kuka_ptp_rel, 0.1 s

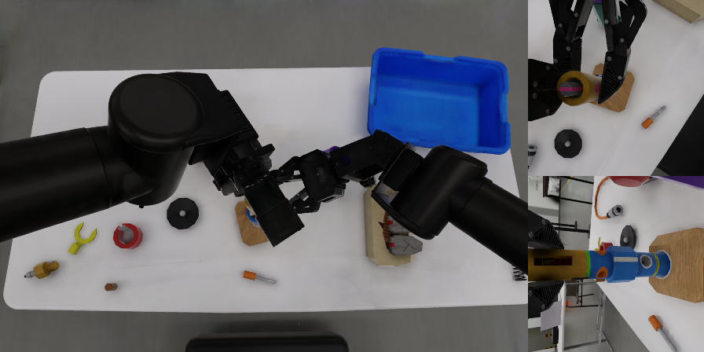R joints -71 -41 88 -85 134 -1 -56, 429 18 201, -25 82 -51, -96 -29 0, 36. L joints 63 159 56 -96 22 4 -63, 455 35 237, 1 -2 -100, -53 85 -2, 0. Camera 302 -1 849, 27 1 -96, 0 -100 -1

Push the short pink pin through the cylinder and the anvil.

R: GRIP(24.2)
L: PTP_REL {A1 0.02, A2 -0.01, A3 -0.03, A4 0.11, A5 -0.03, A6 -0.08, A7 -0.04}
